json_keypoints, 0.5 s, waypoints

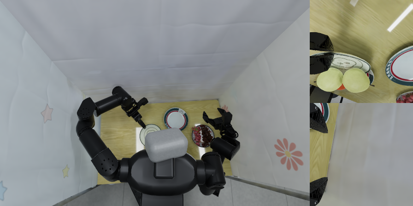R 380 -340 244, 80 21 -57, 26 -97 1, 92. L 269 114 85, -46 -42 -78, -56 -55 62, 4. Camera 57 45 1373, 30 0 -95, 3 -100 1
{"right": {"points": [284.5, -364.3, 312.3, 365.7, -285.4, 243.6, 394.8, -393.9, 245.2]}, "left": {"points": [324.1, 164.1, 178.9, 262.2, 107.0, 92.5, 275.8, 120.2, 77.5]}}

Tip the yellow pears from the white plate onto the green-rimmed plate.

{"left": {"points": [297.8, 138.6, 193.6, 243.0, 89.3, 98.4, 255.1, 100.9, 87.6]}}
